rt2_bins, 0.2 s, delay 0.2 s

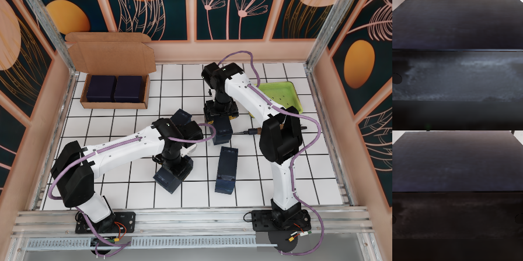R 348 -104 120, 0 1 -100, 20 -98 -1, 62. L 156 68 108, -1 3 -100, -62 -78 -1, 62. Camera -166 -7 939, 49 -1 -87, -2 -100 0

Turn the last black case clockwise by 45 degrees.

0 127 128 119 126 129 119 198 128 128 120 129 129 117 195
